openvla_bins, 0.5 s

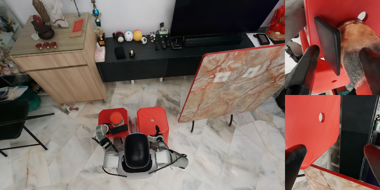R 119 290 1198, -9 -44 89, -5 -89 -45, 72. L -269 283 1220, 17 21 96, -22 -95 24, 51. Camera 1289, 0 -54 -84

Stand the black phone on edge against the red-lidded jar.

128 128 128 128 128 128 255 128 129 121 139 126 135 205
